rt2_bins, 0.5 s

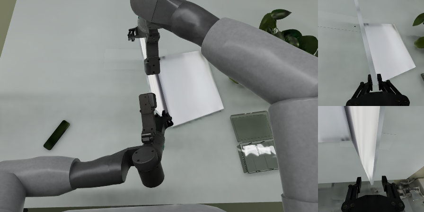R 623 52 264, 40 20 -89, -25 96 10, 49. L 386 -19 166, 76 -15 -64, 4 -96 28, 12. Camera 147 3 858, 36 -2 -93, 0 -100 2

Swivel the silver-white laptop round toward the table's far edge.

0 127 127 131 128 128 128 80 125 127 122 129 122 127 255
